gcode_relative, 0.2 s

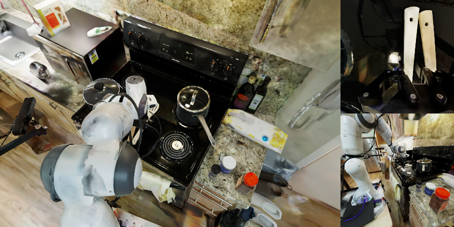R 537 146 69, -8 0 -100, 7 100 0, 32. Camera 73 -178 990, 53 19 -82, 32 -95 -1

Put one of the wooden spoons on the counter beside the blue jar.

G91 G1 X-0.5 Y-0.1 Z1.0 A0.0 B0.0 C0.0 S0.4
